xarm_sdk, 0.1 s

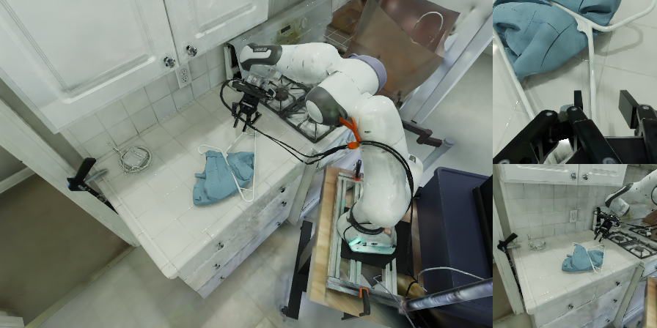R 550 -255 87, 19 69 -70, 97 -24 2, 42. Camera 314 468 955, 15 -53 -84, -96 -27 0
arm.set_servo_cartesian([549.9, -255.1, 86.7, 178.6, -45.8, 76.9])
arm.set_gripper_position(406)

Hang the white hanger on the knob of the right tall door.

arm.set_servo_cartesian([556.0, -227.6, 63.1, 178.5, -45.8, 76.9])
arm.set_gripper_position(350)
